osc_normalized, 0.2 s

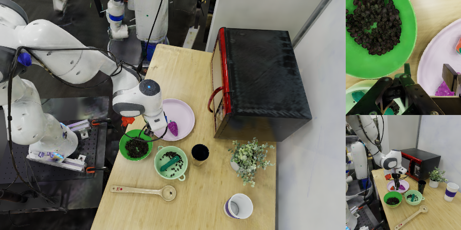R 435 21 97, -3 -1 -100, 44 90 -2, 50. Camera 491 -404 1056, 4 46 -89, 100 -7 1

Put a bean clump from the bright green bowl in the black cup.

[-0.103, -0.053, -0.001, -0.006, -0.004, 0.227, -0.14]
